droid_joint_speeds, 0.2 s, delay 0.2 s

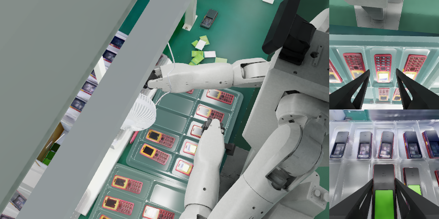R joints -19 -6 32 82 -44 -40 -46, 692 -26 109, 73 -5 -69, -5 -100 2, 49. L joints 28 48 -82 -124 -60 -8 80, 249 83 53, 4 0 -100, -8 100 0, 63. Camera 136 723 1604, 20 -42 -89, -91 -42 0

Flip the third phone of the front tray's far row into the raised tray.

[-0.01, 0.02, 0.04, -0.16, 0.04, 0.14, 0.08, 0.66, -0.03, -0.04, -0.03, 0.15, -0.05, -0.02, -0.11, 0.29]
